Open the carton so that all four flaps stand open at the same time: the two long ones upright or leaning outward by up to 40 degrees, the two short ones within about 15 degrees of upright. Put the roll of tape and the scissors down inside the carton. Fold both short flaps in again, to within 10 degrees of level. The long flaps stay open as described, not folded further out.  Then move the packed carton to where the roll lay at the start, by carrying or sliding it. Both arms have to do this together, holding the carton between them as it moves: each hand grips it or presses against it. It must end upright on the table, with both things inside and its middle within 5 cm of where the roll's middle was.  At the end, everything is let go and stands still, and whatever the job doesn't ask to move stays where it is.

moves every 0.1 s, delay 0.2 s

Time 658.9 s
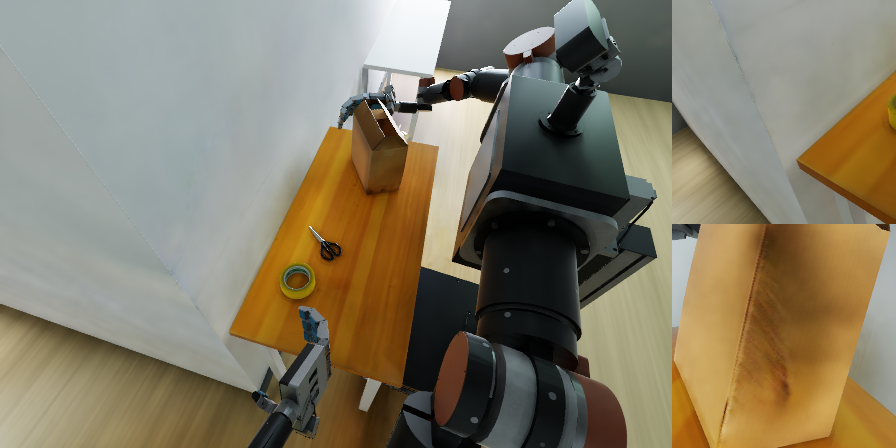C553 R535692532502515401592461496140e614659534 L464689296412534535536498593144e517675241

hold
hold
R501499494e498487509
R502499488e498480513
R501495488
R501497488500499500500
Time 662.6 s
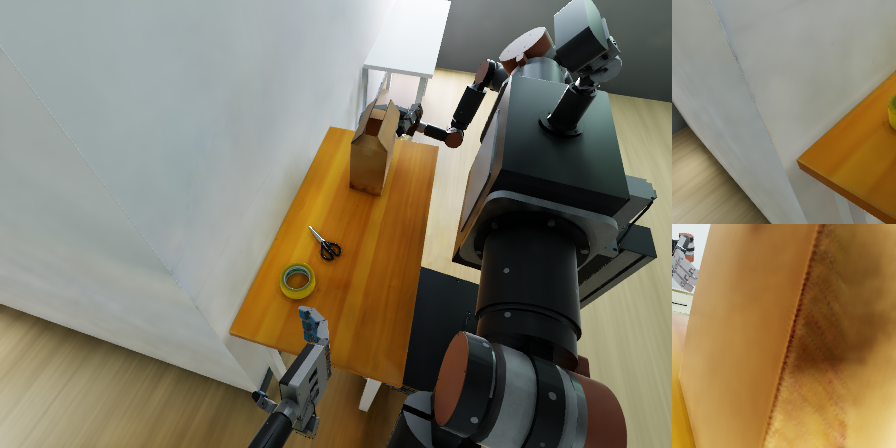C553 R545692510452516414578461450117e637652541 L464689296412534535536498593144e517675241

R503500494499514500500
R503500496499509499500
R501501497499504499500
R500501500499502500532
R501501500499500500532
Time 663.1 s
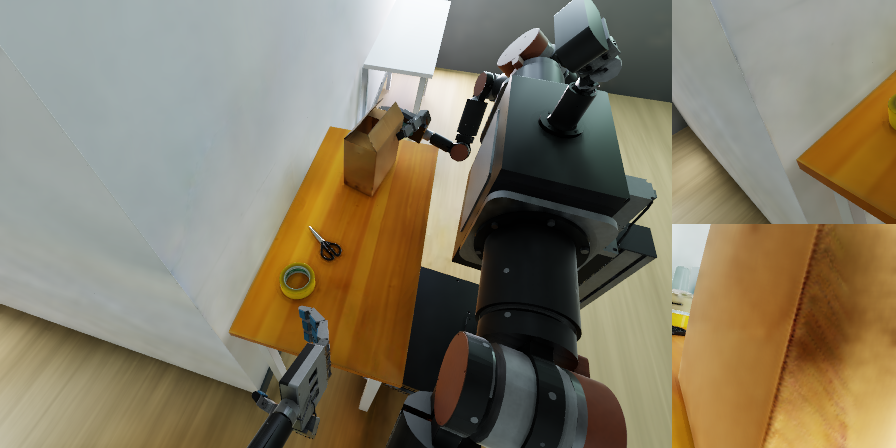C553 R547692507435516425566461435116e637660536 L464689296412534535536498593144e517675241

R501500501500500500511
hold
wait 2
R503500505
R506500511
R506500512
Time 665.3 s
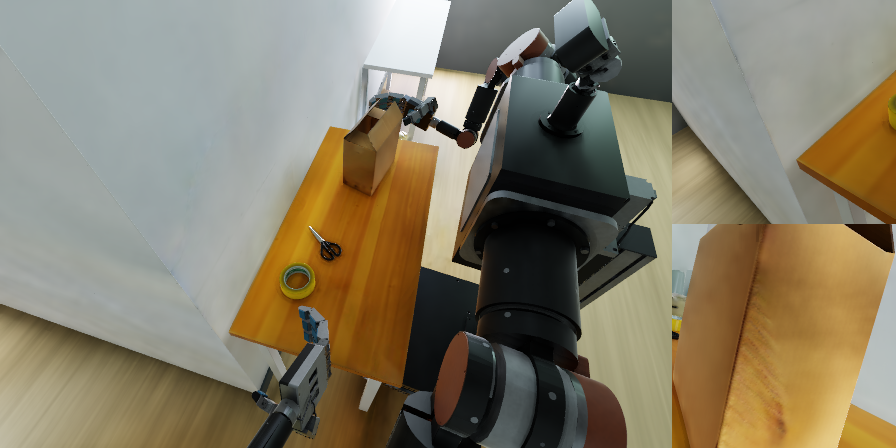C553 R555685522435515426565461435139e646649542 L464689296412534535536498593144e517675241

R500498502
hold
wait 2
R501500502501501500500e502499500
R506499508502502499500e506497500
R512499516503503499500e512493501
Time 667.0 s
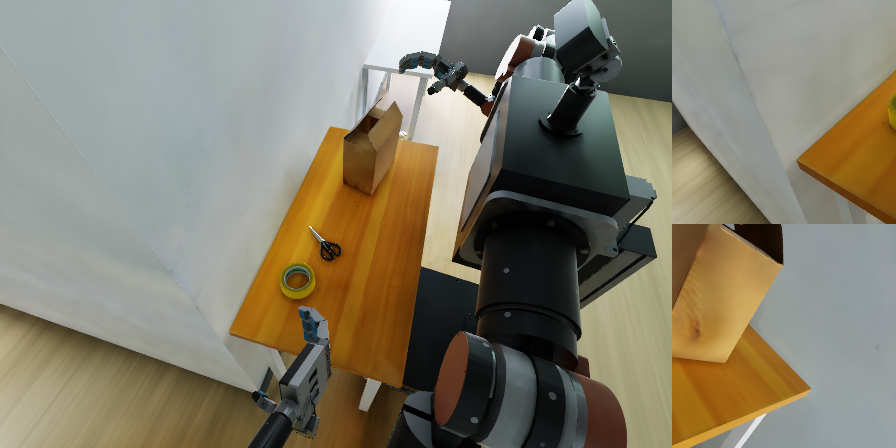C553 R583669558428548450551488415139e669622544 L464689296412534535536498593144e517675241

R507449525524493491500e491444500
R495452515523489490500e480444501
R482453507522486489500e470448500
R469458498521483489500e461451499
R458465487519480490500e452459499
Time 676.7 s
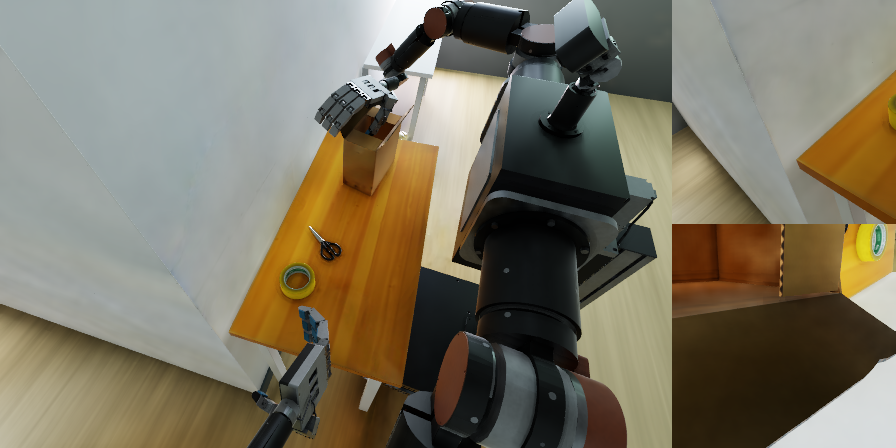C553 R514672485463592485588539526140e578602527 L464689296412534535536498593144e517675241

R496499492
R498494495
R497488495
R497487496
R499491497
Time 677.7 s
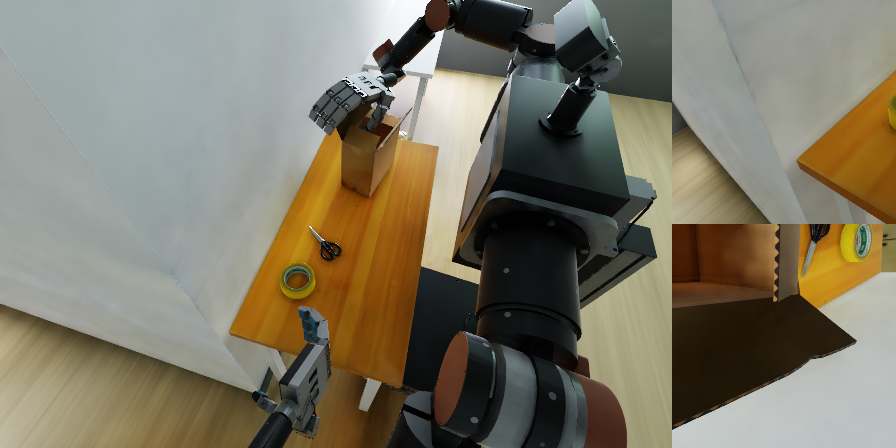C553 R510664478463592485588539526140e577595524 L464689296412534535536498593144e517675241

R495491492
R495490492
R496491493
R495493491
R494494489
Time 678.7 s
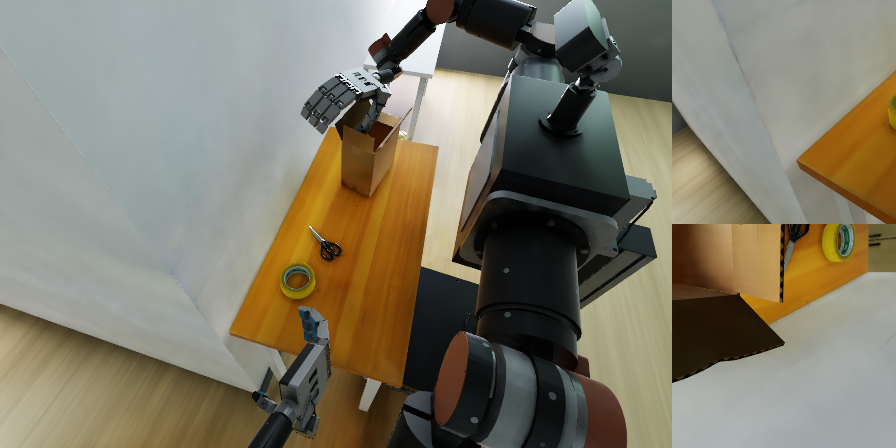C553 R506657469463592485588539526140e576588520 L464689296412534535536498593144e517675241

R505489507501499497500
R505488507
R505489507500499498500
R505489507500499497500
R505489507501499498500
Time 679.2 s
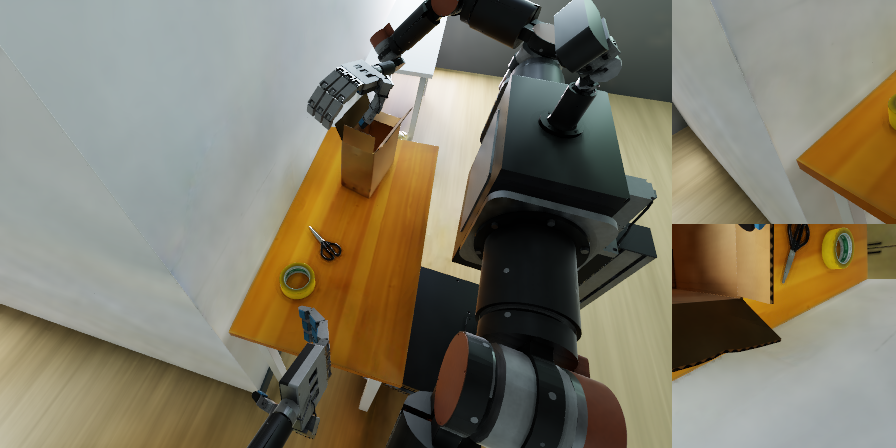C553 R508652472468593484589535528117e578583520 L464689296412534535536498593144e517675241

R503494503
hold
hold
hold
R503500502501499499500e501498500
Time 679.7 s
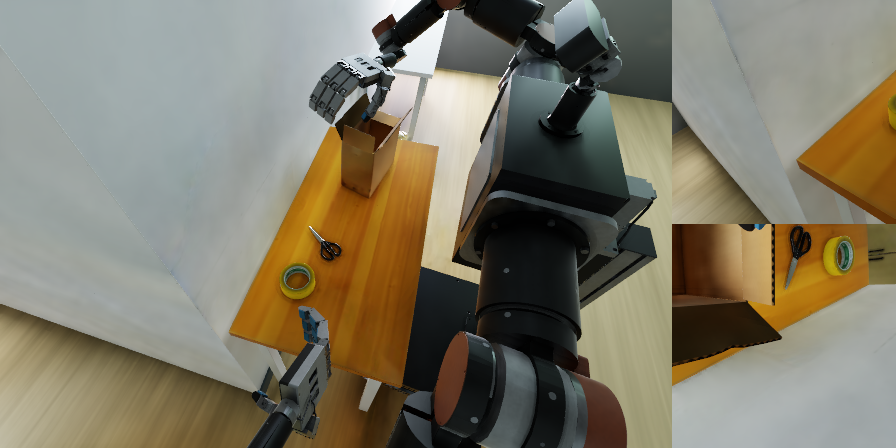C553 R510649474471594484590533529117e581579521 L464689296412534535536498593144e517675241

R511500505503497496500e506492501
R521500510506496492500e511485502
R530500517508495489500e517479502
R536500525510494487500e521476503
R541499532513496485500e526473502
R544497537514498485500e530471501
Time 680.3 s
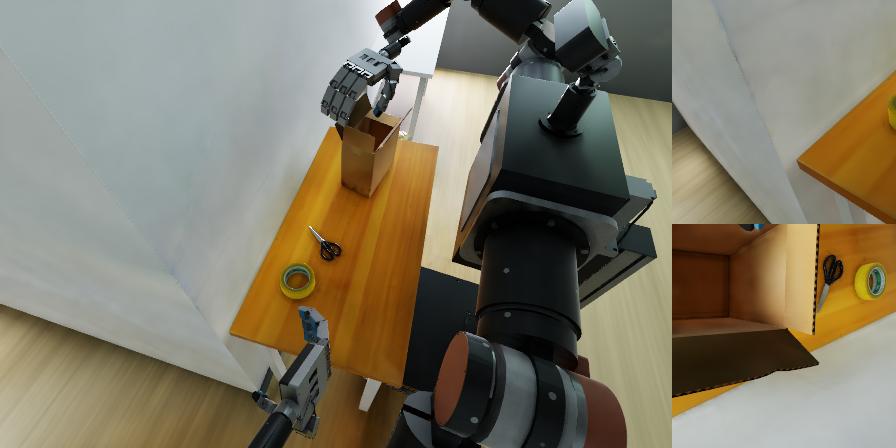C553 R521649480487599493591515539118e587572521 L464689296412534535536498593144e517675241

R544495541514500485500e531475501
R542495542514502486500e530477500
R537494539512503488500e528482500
R531493535510504490500e525486500
R523494527508503493500e519490500
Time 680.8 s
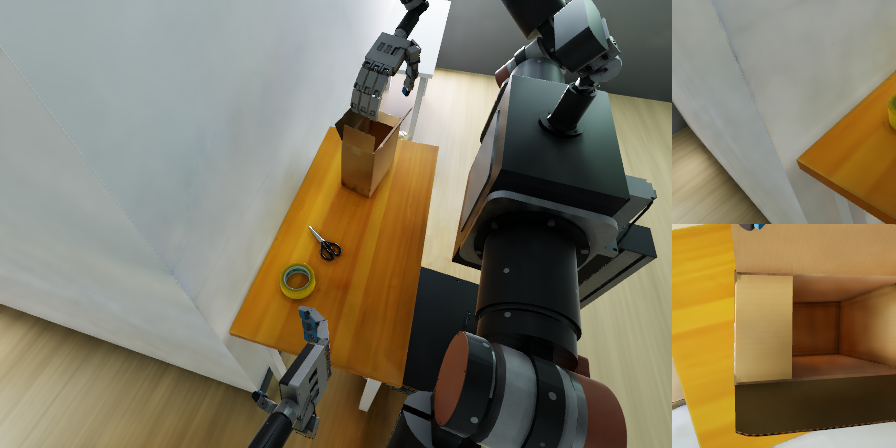C553 R548648504520596521589474538119e602559522 L464689296412534535536498593144e517675241

R513496515505502496500e511494500
R504499505e504498500
hold
hold
hold
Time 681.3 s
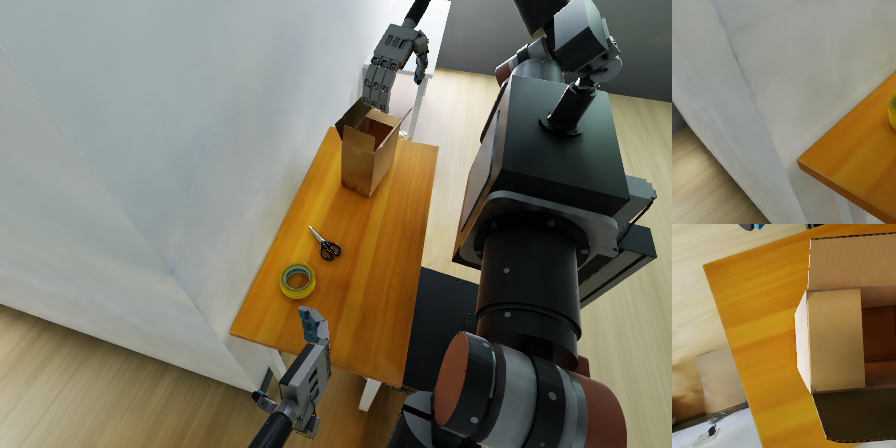C553 R554647511527592528588465532119e609555522 L464689296412534535536498593144e517675241

hold
R501506499
R501512499
R500513499501501499500
R500513499
R501513499
R501513499501500499500
R501513499
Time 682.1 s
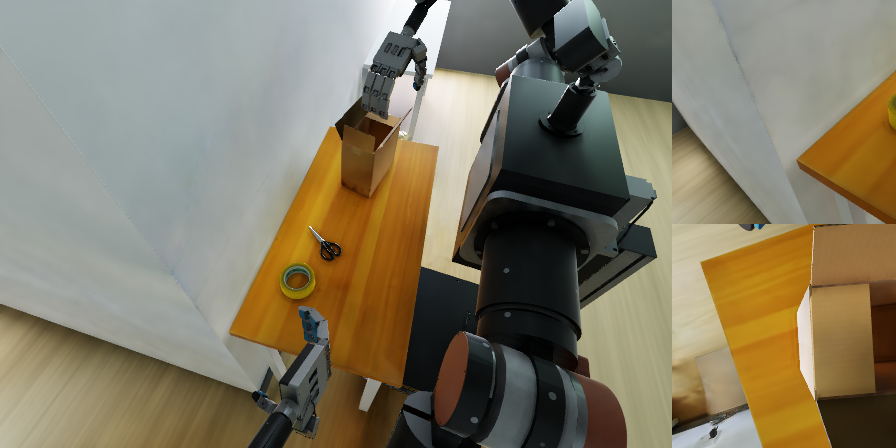C553 R555653511528592529588464531119e607557523 L464689296412534535536498593144e517675241

R500509499
R500509500
R500512500
R501513499
R501513499
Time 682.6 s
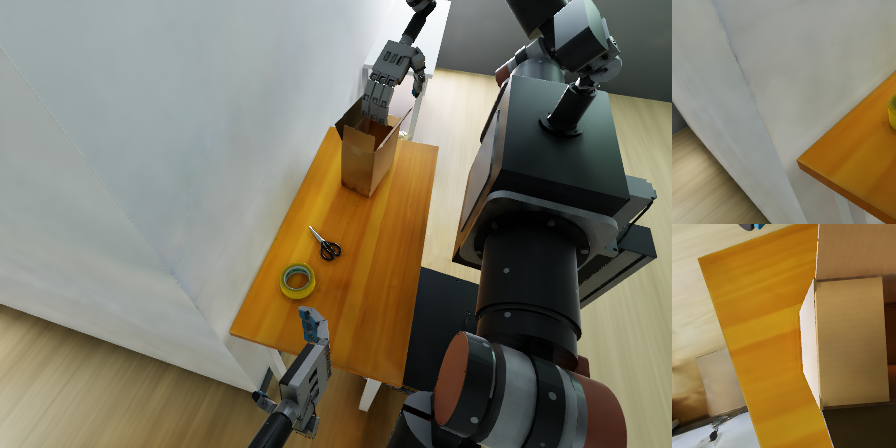C553 R555659511528591530588463531119e605559524 L464689296412534535536498593144e517675241

R500512499
R500512500
R501513501
R501514501
R501514501
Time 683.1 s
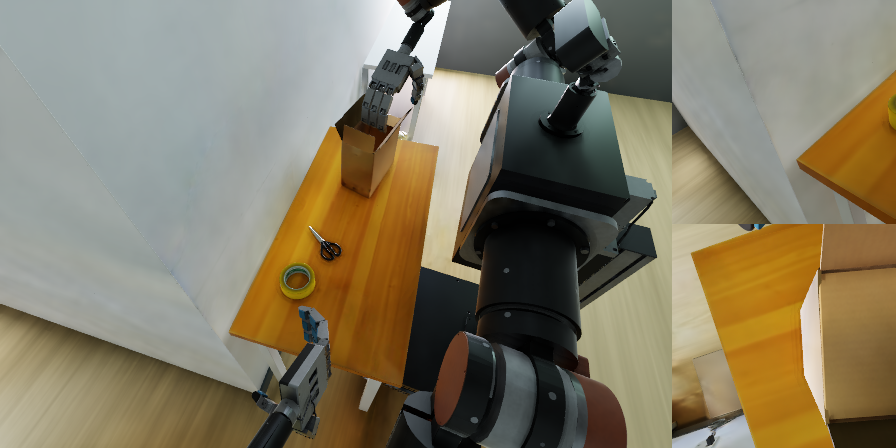C553 R555666511528591530588463531119e602563526 L464689296412534535536498593144e517675241

R501508501
R503502505
R505500510
R506500512
R504501508
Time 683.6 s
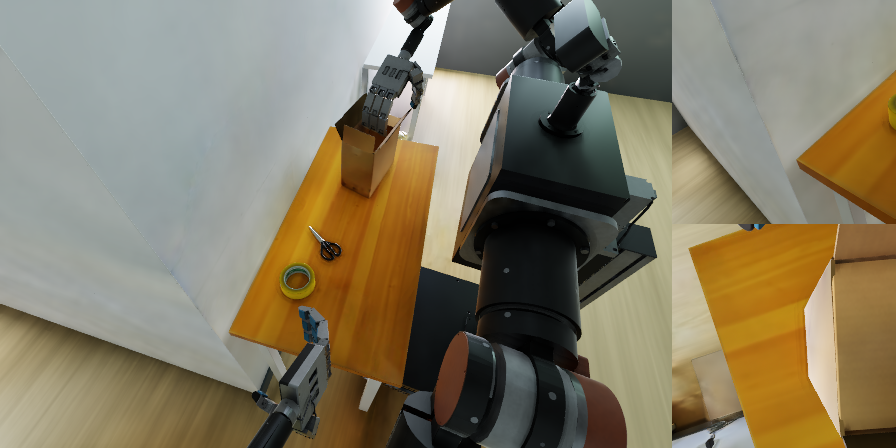C553 R556671513529591529588463531119e601566528 L464689296412534535536498593144e517675241

R504497507
R505493509
R504493508
R503491505
R502488503
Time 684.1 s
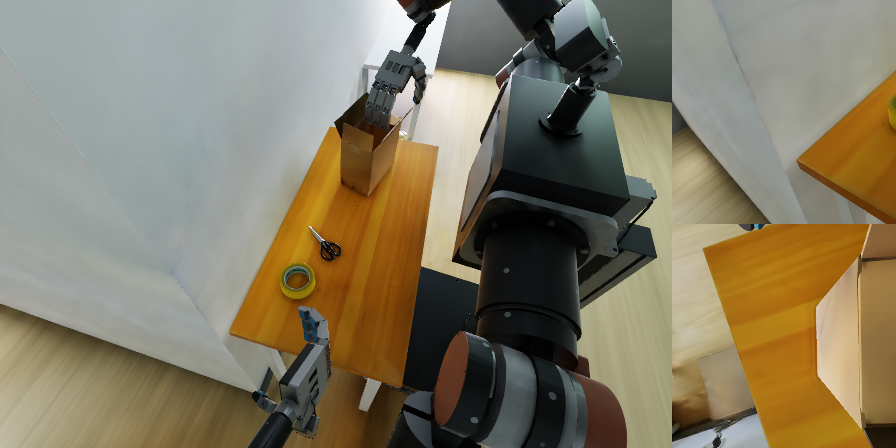C553 R559669518529591529587463531119e603566530 L464689296412534535536498593144e517675241

R501487503
R500491503
R502492504
R504490506
R503490508
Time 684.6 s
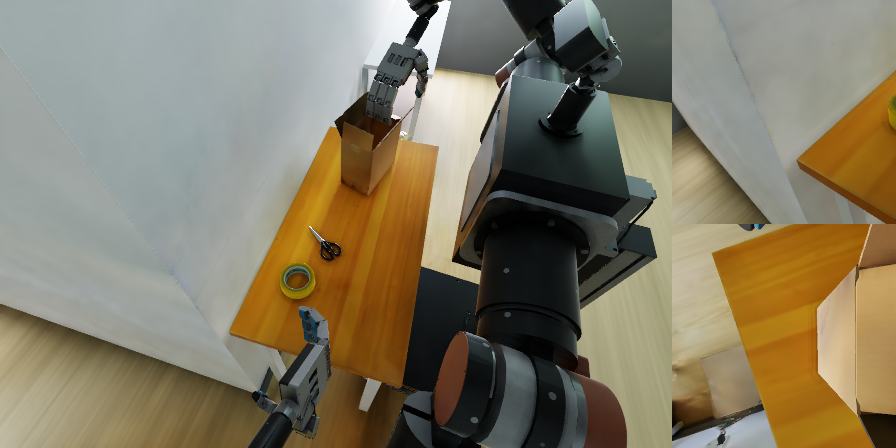C553 R560663520529591529587463531119e606563530 L464689296412534535536498593144e517675241

R502493506
R503493506
R505491508
R505491509
R503494507
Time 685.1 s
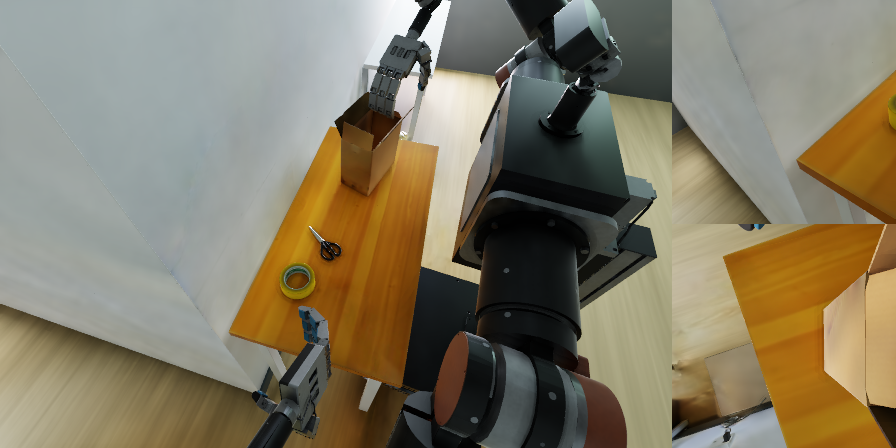C553 R562659523529591529587463531119e609562530 L464689296412534535536498593144e517675241

R504495508
R506494510
R506494511
R504496508
R498496499500500500491
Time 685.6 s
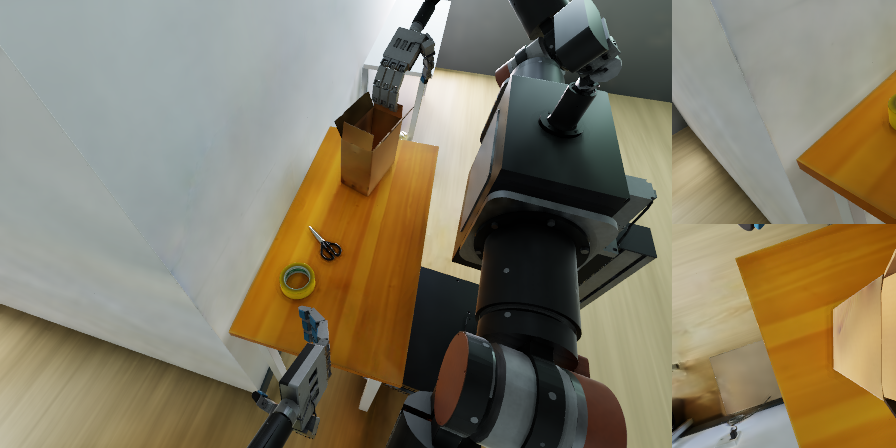C553 R565655529529591529587463531119e611562531 L464689296412534535536498593144e517675241

R494495492500500500490
R493494490499499501500
R493494489
R494496492
R494495492499499501487
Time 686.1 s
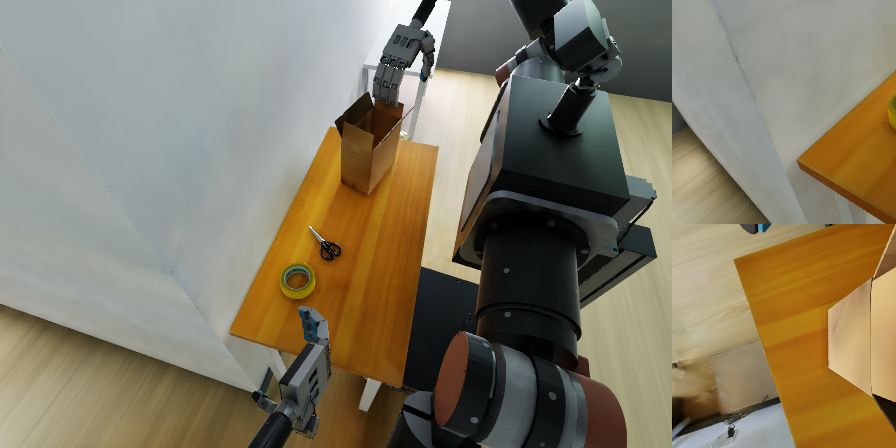C553 R563652526528592529588463532108e611561530 L464689296412534535536498593144e517675241

R494494491498499501487
R494494491
R495495492
R495496493
R495496493499499501500
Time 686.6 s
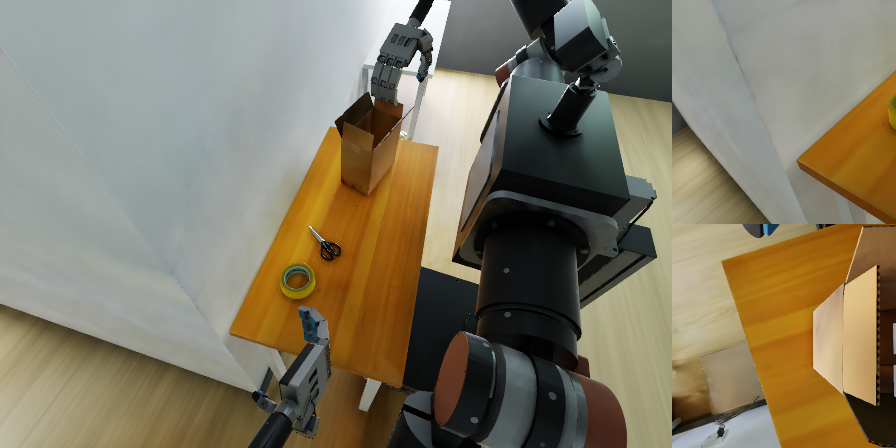C553 R560650521527592527588465533093e611559528 L464689296412534535536498593144e517675241

R497497495
R496496494499500501484
R494493491499500501484
R494492491
R494493491
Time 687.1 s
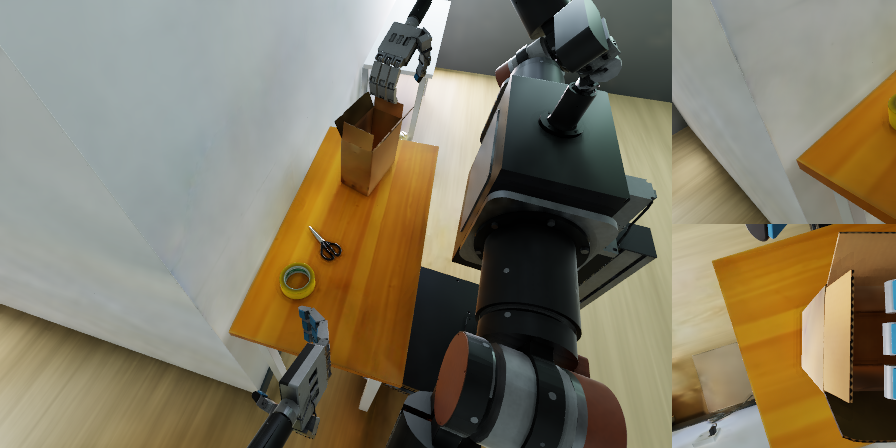C553 R558647518526593526588466534078e610558526 L464689296412534535536498593144e517675241

R493493490499499501500
R495495493
R499499498
hold
hold
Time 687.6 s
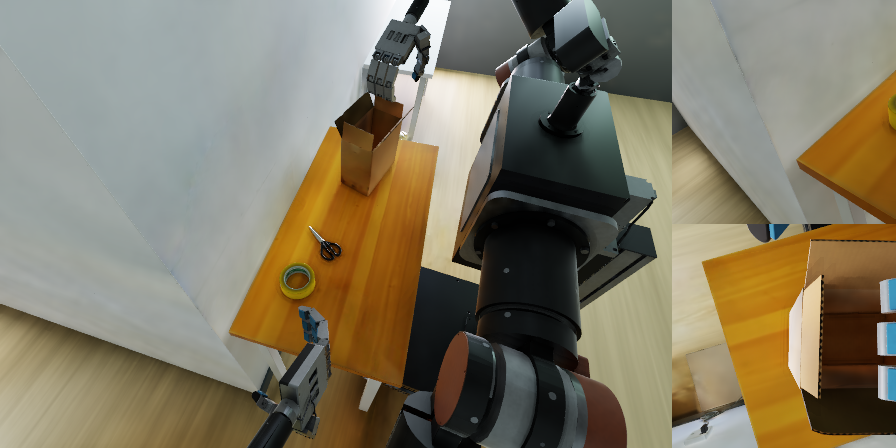C553 R555644513524594525588468535076e609556524 L464689296412534535536498593144e517675241

hold
R495500498500500501500e498500499
R482501492502499505500e493500497
R465503483503497509500e486501493
R451504472503496513500e479502491
R441505462504495516500e476503487
R436504452504495517500e472505485
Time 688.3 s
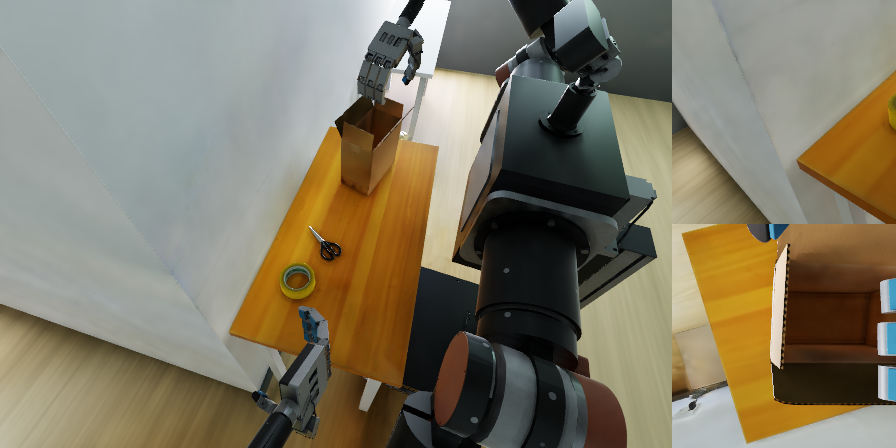C553 R543645508513595529590477537076e605557522 L464689296412534535536498593144e517675241

R433504441503496518500e469507482
R436504431503496518500e468509480
R444505425502497516500e468512479
R453506420501498513500e468514477
R464507418501499511500e469516476
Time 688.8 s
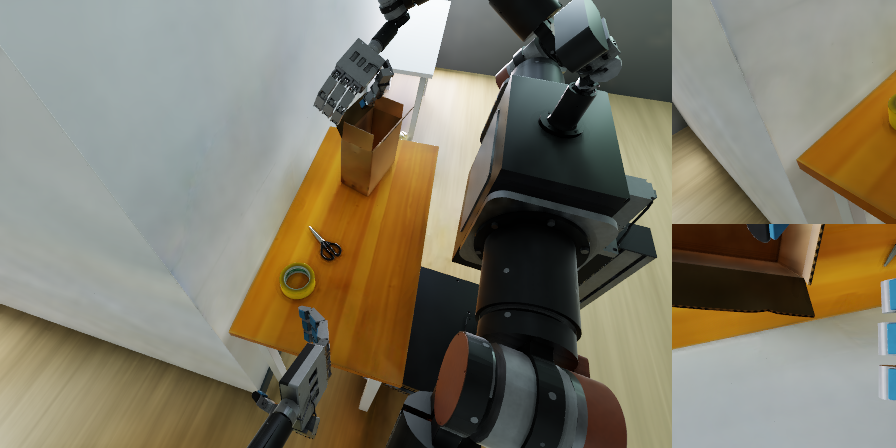C553 R507647477477590536590506543077e590560512 L464689296412534535536498593144e517675241

R475508419500499508500e472517477
R487509422500498504500e474518478
R497509428501498503500e478517479
R505508435e482516480
R511508444500498499500e485515483
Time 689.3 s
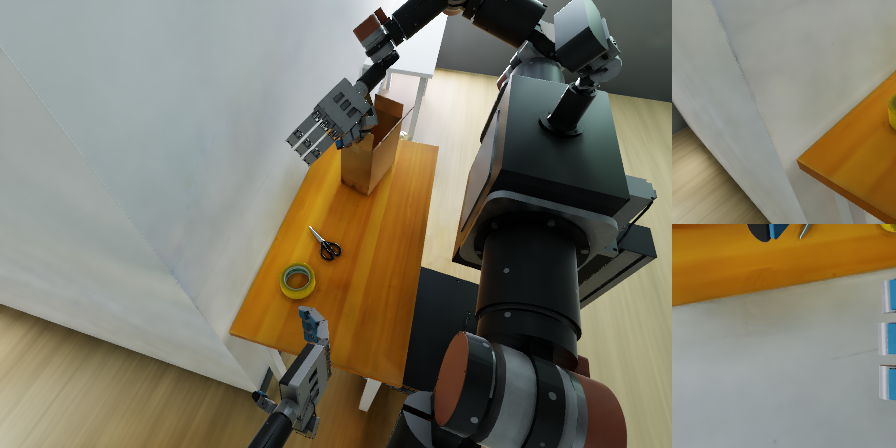C553 R491651435460583538587521545077e574569500 L464689296412534535536498593144e517675241

R512506455501497498500e488512486
R510504467e492509489
R507502481e496505494
R503501493e498502498
hold
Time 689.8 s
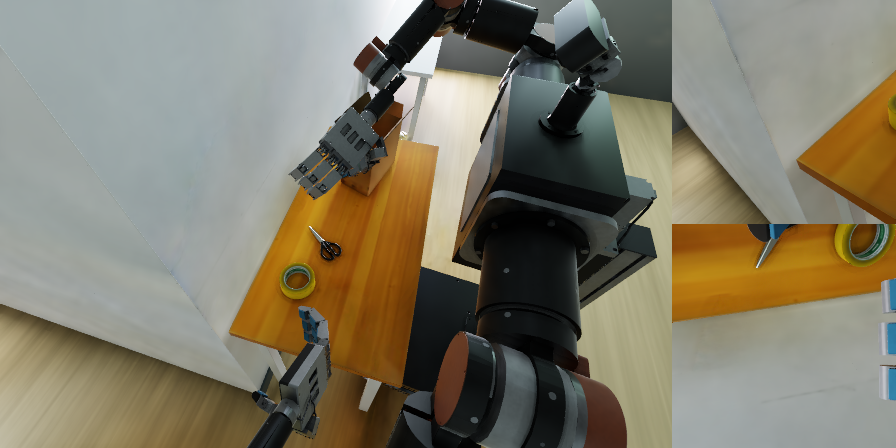C553 R496654410459583539586520548077e568575492 L464689296412534535536498593144e517675241

hold
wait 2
R499506500e498503498
R496521499501501499500e492514495
R493540498501502498500e486527491
R493555495501503498500e483539486
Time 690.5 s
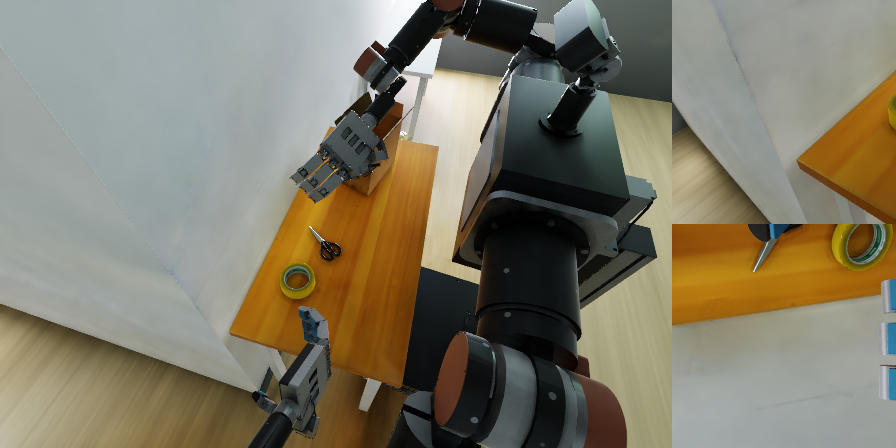C553 R495658410460583539586519547077e566581490 L464689296412534535536498593144e517675241

R495566493503504498500e483548482
R500571490503504498500e485553479
R503571488504504500500e490555477
R507566487505504501500e495554475
R510557486504503501500e500548476
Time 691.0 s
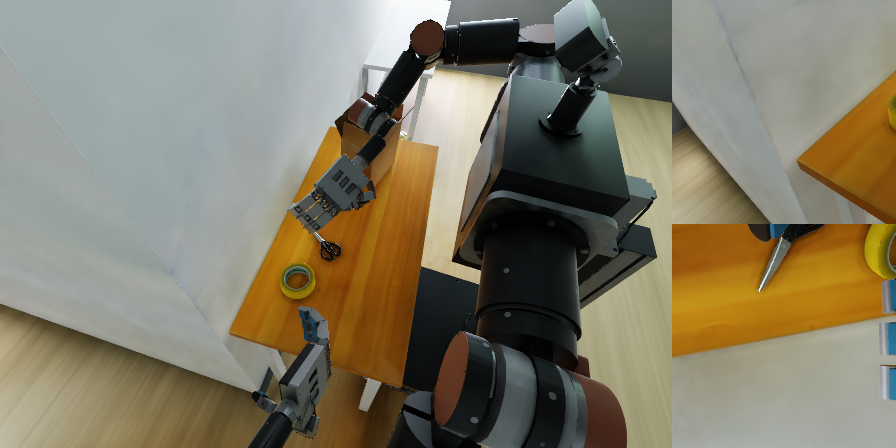C553 R492689407464581546589516542077e559601482 L464689296412534535536498593144e517675241

R510546486503503501500e503540479
R509533489503502501500e504530483
R508519492e503517490
R503506497e501506497
hold
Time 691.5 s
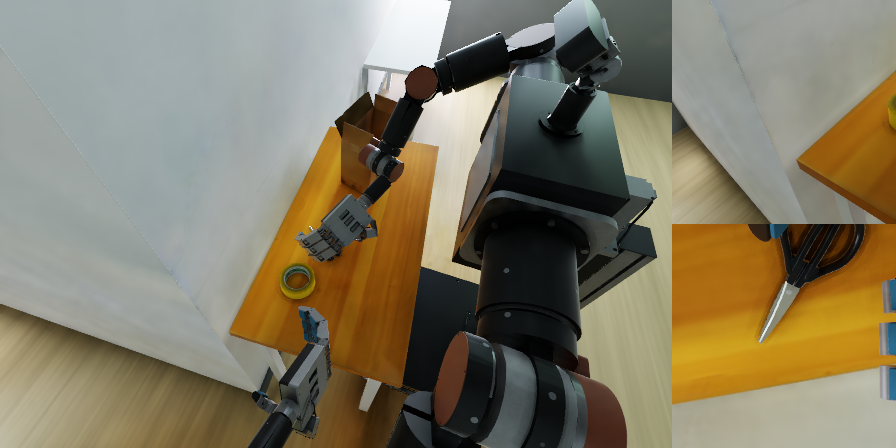C553 R496714400464576554591516539077e559622472 L464689296412534535536498593144e517675241

hold
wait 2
R500504500503499504500
R500508499506498507500
R502509498506498505500
R501506498504498503500e502513503
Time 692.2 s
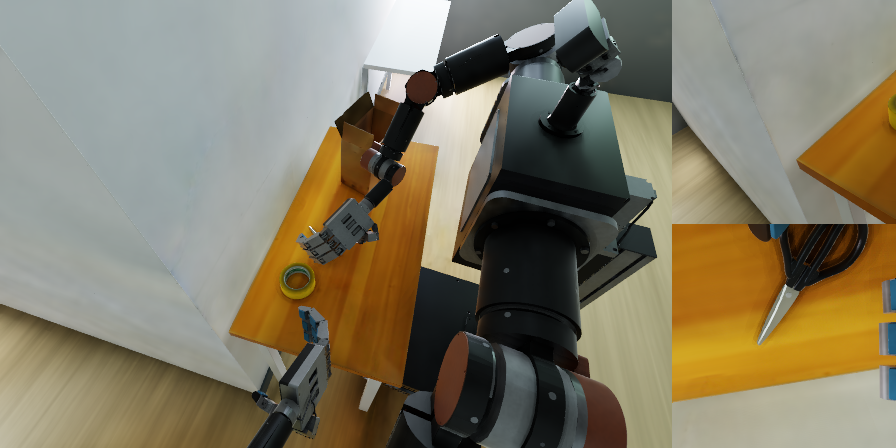C553 R496716400459571557589519541077e559626470 L464689296412534535536498593144e517675241

R500505499503498503500e502515506
R500507500503499504500
R501506499504498504500
R501505499504498503500
R500505499503499503500e503513502
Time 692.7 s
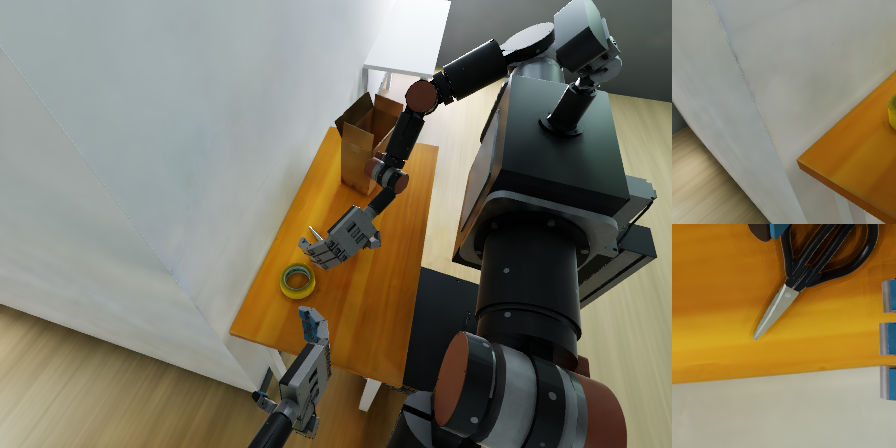C553 R496719400452564560586522545077e561631470 L464689296412534535536498593144e517675241

R501503499502499502500e503513506
R501504500
R500504500
R500503500
R500503500
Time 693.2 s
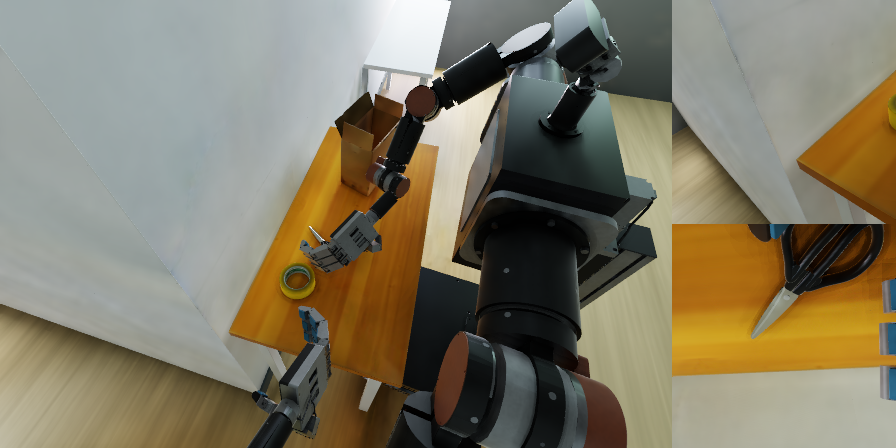C553 R496721400448559562584523548077e562636470 L464689296412534535536498593144e517675241

R500503499e502510506
R501502499e502511507
R501503500
R500503500
R500502500
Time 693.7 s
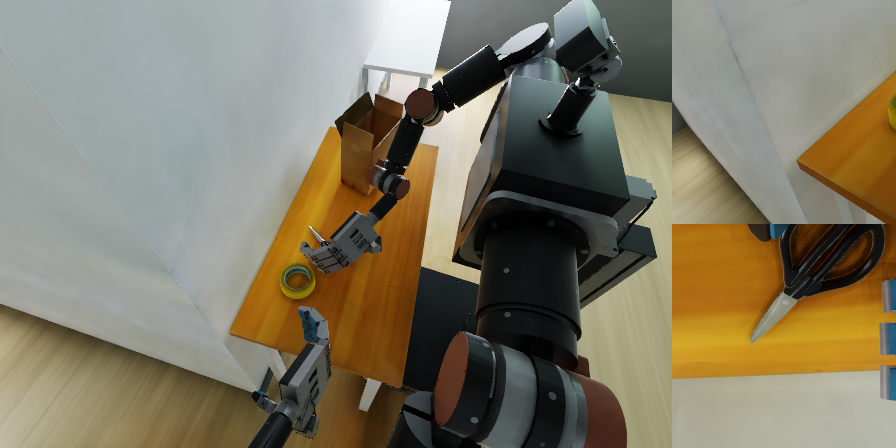C553 R496723400448559562584523548078e563639471 L464689296412534535536498593144e517675241

R500502500
Re502508505
R500502500e503509506
R501503500
R501502500
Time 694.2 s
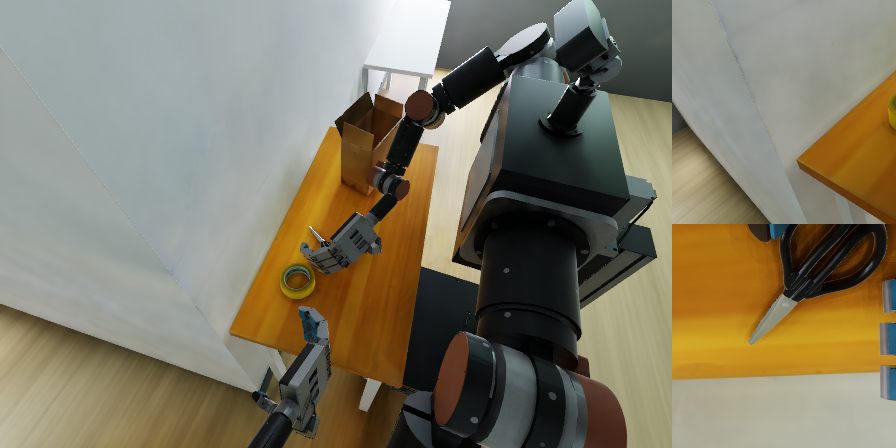C553 R496723400448559562584524549078e563641472 L464689296412534535536498593144e517675241

R500503500
R500503500
R501502501
R501502501e502506503
R501502501e502505503
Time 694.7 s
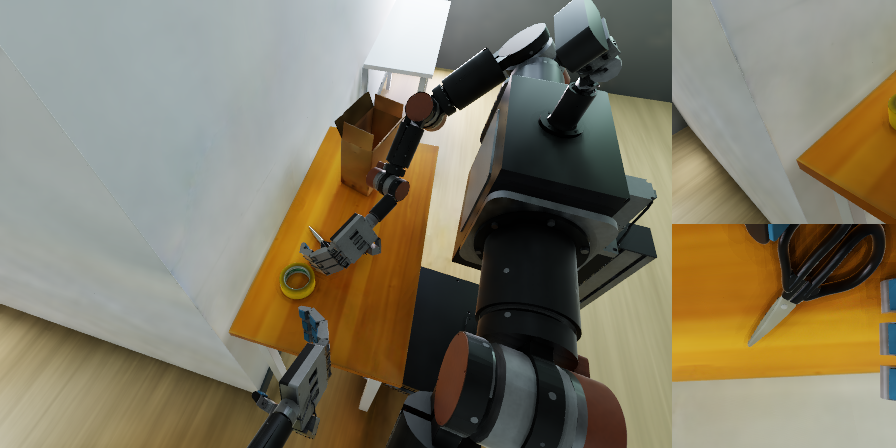C553 R496724399448559562584524548077e564642472 L464689296412534535536498593144e517675241

R501502501
R501502501
R501502501
R501502501
R501502501
R501502501
R501502501
R501502501
R501502500
R501502500
R501502501500500499472
R501502501500500499472
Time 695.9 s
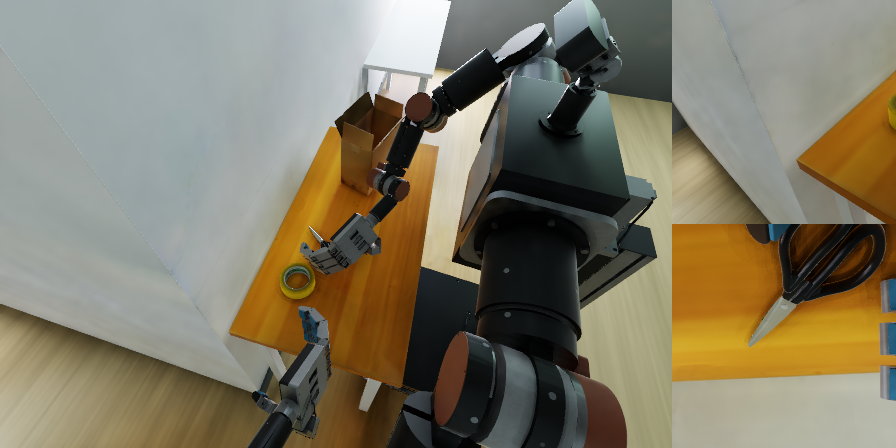C553 R496724399448559562584524548077e564643473 L464689296412534535536498593144e517675241

R500502502501500500505
R500500501
hold
hold
hold
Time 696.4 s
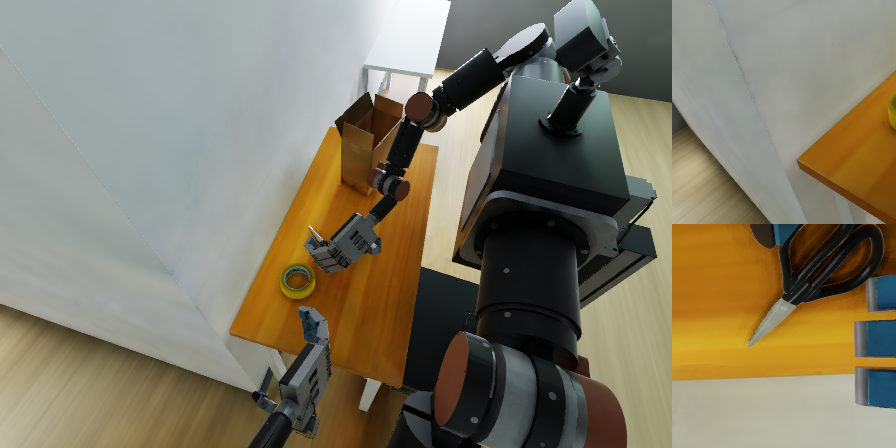C553 R496723399448559562584524548052e564643473 L464689296412534535536498593144e517675241

R506497500499499500500
R511494500499498500500
R508495501
R509498500500498500500
R512500500500497500500
R513500501501497500500e502506512
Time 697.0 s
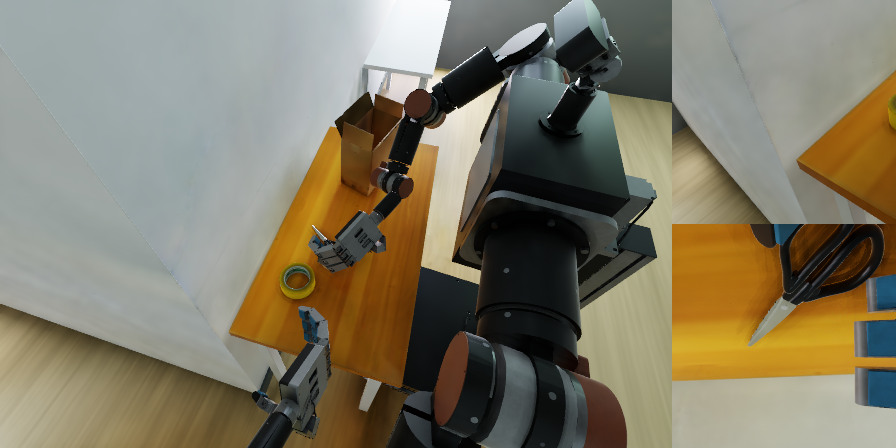C553 R500722399447559560583524550052e563642476 L464689296412534535536498593144e517675241

R513500501501497500500e503508513
R513501500499497499500
R513500500499497500500
R508499501
R508500501500498500500
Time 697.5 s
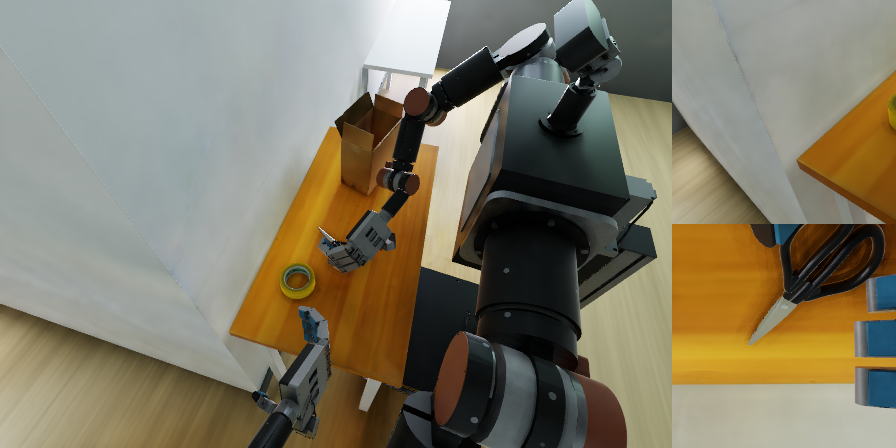C553 R507722399443559557580524555052e564644481 L464689296412534535536498593144e517675241

R512500500500497500500
R513500500500497500500e503506509
R513500500500497500500e504507510
R513501501500498499500
R513500500500497500500
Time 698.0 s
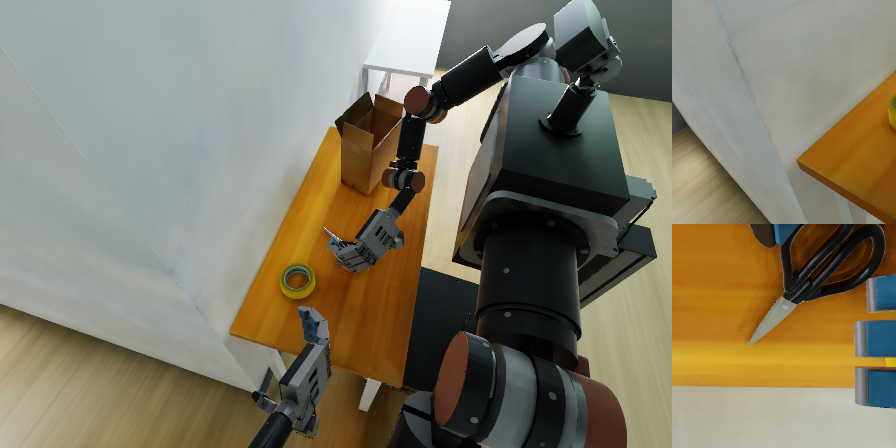C553 R513722400440559554577524559052e565645485 L464689296412534535536498593144e517675241

R508500500
R508500501500498500500
R512500500500497500500
R513500500500497500500
R514500500500497500500e504506508
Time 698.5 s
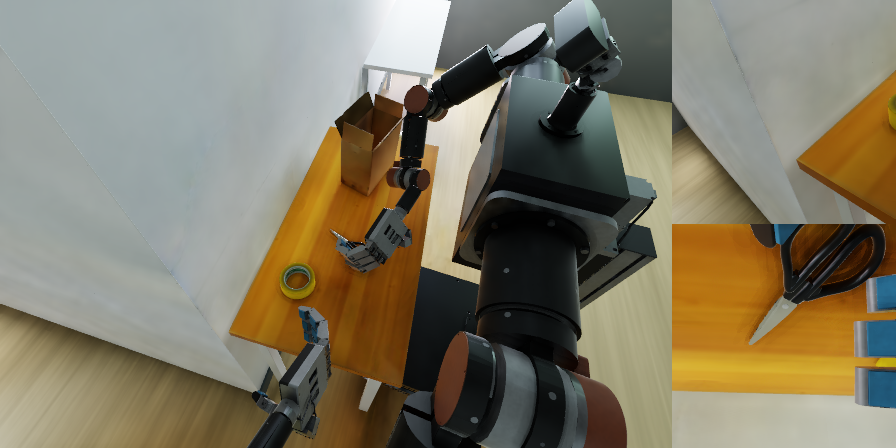C553 R519722400438559551574524563052e566646488 L464689296412534535536498593144e517675241

R513500501500497500500e504506508
R513500501500498499500
R508500500
R508500500500498500500
R512500500500497500500
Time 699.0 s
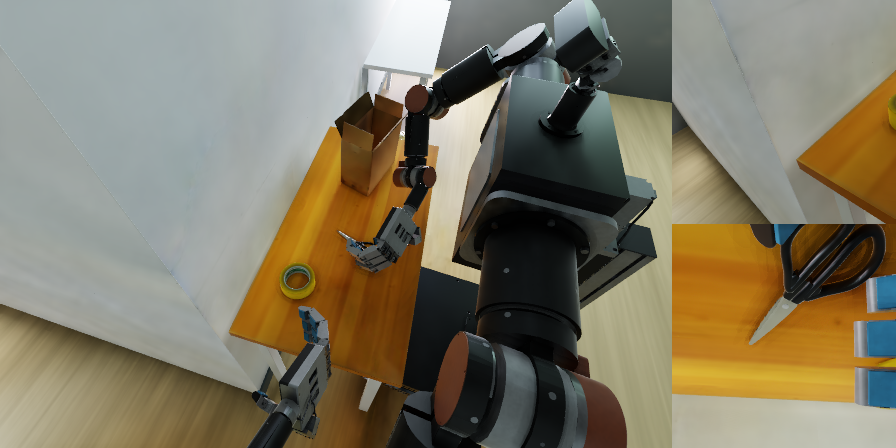C553 R526722400435559548571523567052e567647492 L464689296412534535536498593144e517675241

R513500500500497500500
R514500500500497500500
R513500501500497501500
R513500500500497501500
R508500500
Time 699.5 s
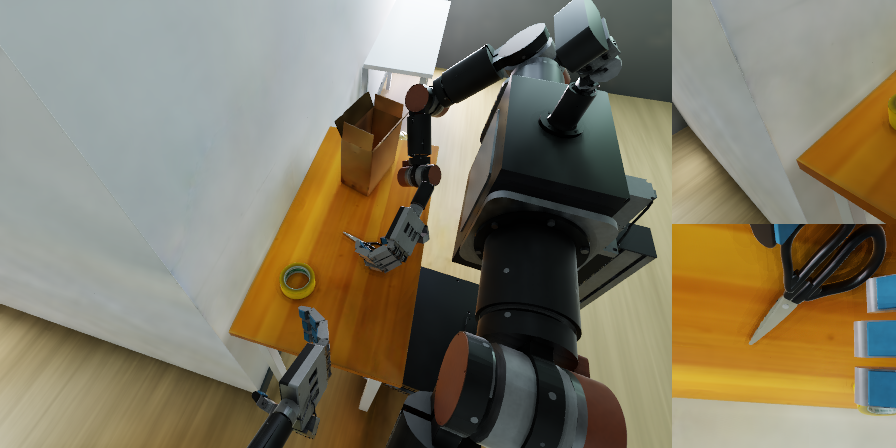C553 R533722400433559544567523570052e567647493 L464689296412534535536498593144e517675241

R508500500500498499500
R512500500500497500500
R513500501500497500500
R514501500500497500500
R513500500500497500500
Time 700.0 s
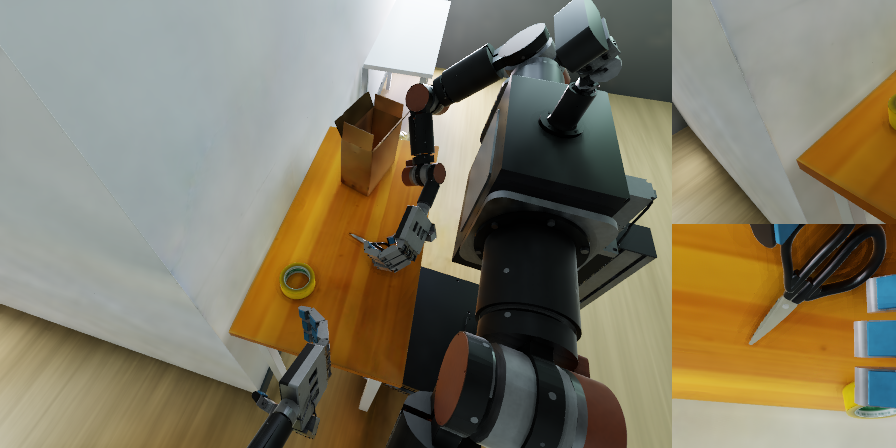C553 R539722400431559541564523574052e568648495 L464689296412534535536498593144e517675241

R514500500500497500500
R508500501
R508500500500498500500
R512500500500497500500
R513500500500497500500
